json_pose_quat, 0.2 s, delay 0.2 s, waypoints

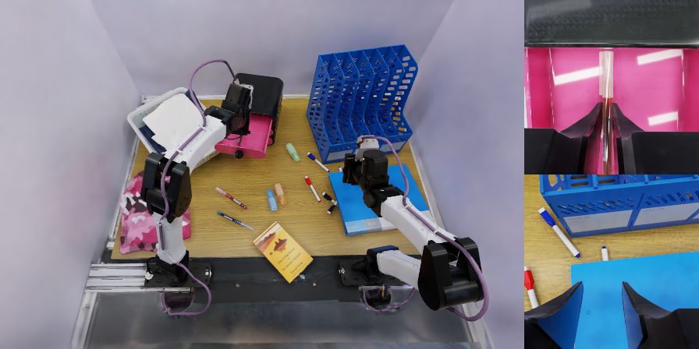R 324 -265 116, 85 3 -53, 4 -100 2, 40. L 466 105 162, 66 -15 -74, -19 -98 2, 9. Camera -170 42 962, 49 0 -87, -1 -100 0
{"right": {"position": [0.324, -0.265, 0.116], "rotation": [0.002, -0.875, -0.024, -0.483], "gripper": 0.040}, "left": {"position": [0.466, 0.105, 0.162], "rotation": [0.044, 0.928, -0.087, 0.361], "gripper": 0.009}}

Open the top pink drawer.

{"right": {"rotation": [0.001, -0.874, -0.022, -0.486], "gripper": 0.039}, "left": {"position": [0.467, 0.107, 0.152], "rotation": [0.041, 0.916, -0.087, 0.390], "gripper": 0.020}}
